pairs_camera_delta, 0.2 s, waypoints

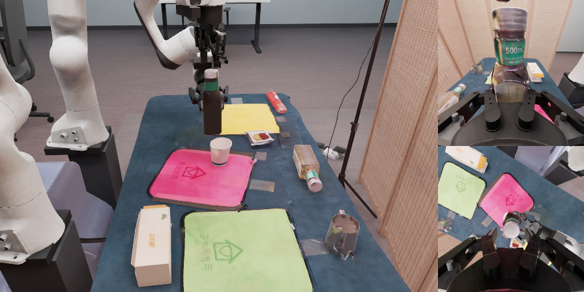R -28 -250 965, 0 87 50, -54 -42 73, 58. L -24 -125 1047, 13 76 -64, -99 7 -12, 50. Camera 659, 0 -85 -52

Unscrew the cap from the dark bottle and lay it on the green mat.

R: position x=+2 y=+19 z=+14 rotation rx=+0.2 ry=+0.6 rz=-0.8 | L: position x=+0 y=+0 z=+0 rotation rx=+0.2 ry=-0.1 rz=+0.4 grip=-21
